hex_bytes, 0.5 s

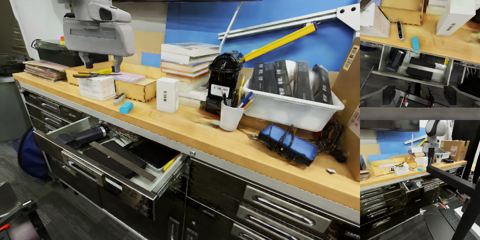R -214 110 512, 0 100 0, 95 0 -32, 78. Camera 647, 3 46 89, 100 -6 0

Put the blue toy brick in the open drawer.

A597A09967F9808728000
